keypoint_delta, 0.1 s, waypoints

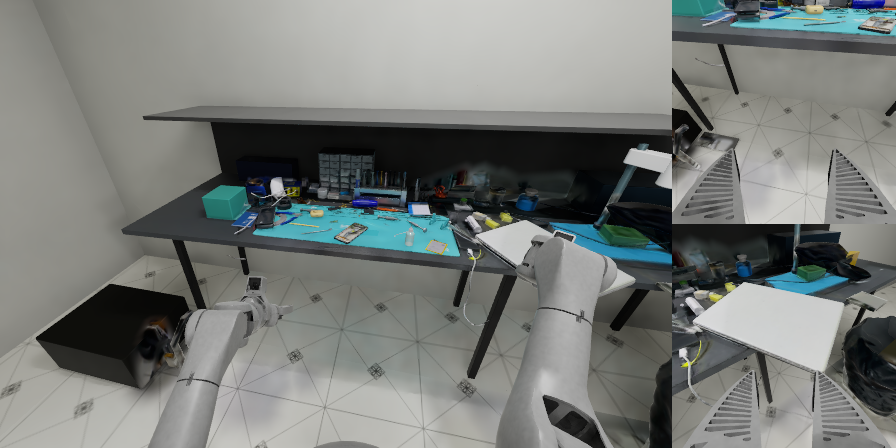R 570 509 571, 58 62 54, 68 0 -73, 74. L -211 656 616, 0 67 74, 100 0 -1, 119. Base. Camera 601, 0 49 87, 100 1 0

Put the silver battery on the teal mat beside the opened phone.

R499500500504501497499499504 L500500500496501500505501500 B514506512
